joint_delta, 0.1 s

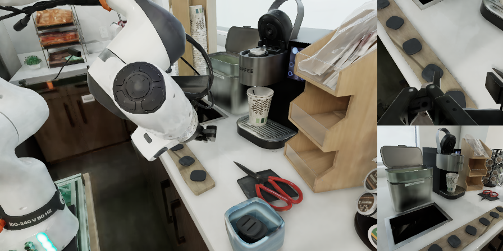R joints -33 -19 3 -156 63 124 54, 411 -67 143, 44 57 -70, 79 -62 -1, 58. Camera 206 -551 478, 32 81 -49, 91 -42 -9

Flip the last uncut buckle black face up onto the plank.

done
